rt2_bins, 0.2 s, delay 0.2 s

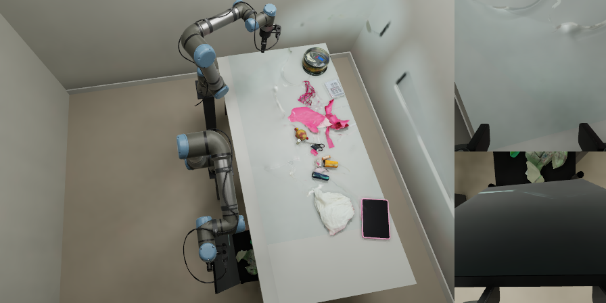R -139 -876 217, -1 0 -100, -6 -100 0, 88. L 406 376 299, -1 0 -100, -28 -96 0, 88. Camera -65 -995 1866, 6 39 -92, 99 -16 0

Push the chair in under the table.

0 137 128 128 128 128 128 0 128 128 128 128 128 128 0
